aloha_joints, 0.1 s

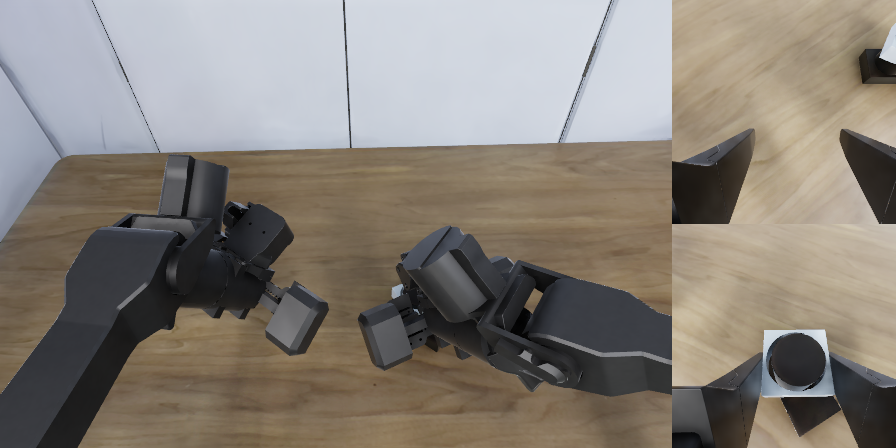R joints 55 76 49 -21 20 21, 251 8 61, 65 32 -69, 44 -90 -1, 41. L joints -6 59 52 -52 17 26, 247 174 87, 45 -34 -82, -60 -80 0, 64. Camera -62 65 551, 67 8 -74, 4 -100 -6
[-0.101, 1.030, 0.909, -0.913, 0.297, 0.458, 0.75, 0.962, 1.326, 0.855, -0.365, 0.354, 0.374, 0.48]

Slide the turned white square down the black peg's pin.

[-0.101, 1.030, 0.909, -0.913, 0.297, 0.458, 0.75, 0.962, 1.340, 0.822, -0.322, 0.354, 0.377, 0.00]
